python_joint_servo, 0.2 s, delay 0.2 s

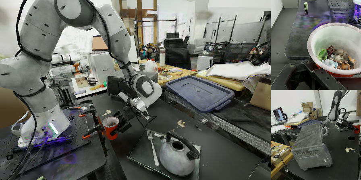R joints -20 40 -3 -117 -19 94 -9, 246 -195 75, -91 0 -41, 0 100 -1, 67. Camera 176 -647 485, 42 80 -42, 86 -50 -8
arm.servo_j([-0.341, 0.700, -0.044, -2.039, -0.332, 1.634, -0.162])
arm.gripper.move(0.067)

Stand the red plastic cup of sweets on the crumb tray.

arm.servo_j([-0.304, 0.684, -0.041, -1.990, -0.424, 1.498, -0.229])
arm.gripper.move(0.066)
